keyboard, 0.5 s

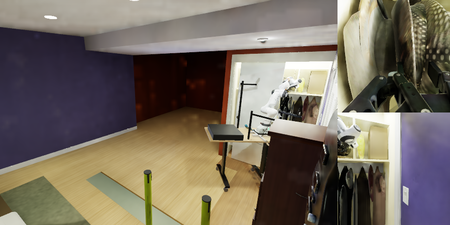R 2135 366 3103, 13 38 92, 16 -92 36, 42. Camera 1067, 0 26 96, 100 0 0

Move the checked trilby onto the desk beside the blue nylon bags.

> d1
